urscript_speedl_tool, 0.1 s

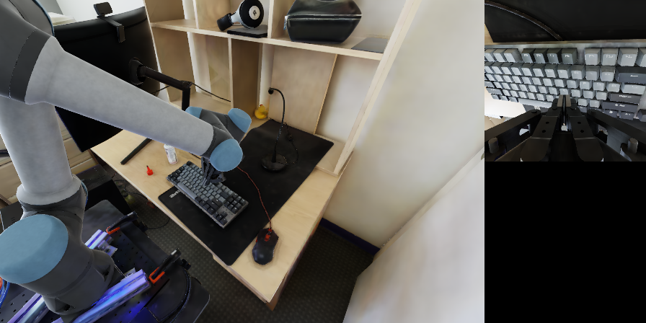R -139 550 514, -46 89 -7, 64 27 -72, 1. Camera 630, 0 66 75, 100 0 0

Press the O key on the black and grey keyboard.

speedl(in_tool([0.003, 0.001, 0.012, 0.00, 0.00, 0.00]), a=5)
rq_move(254)
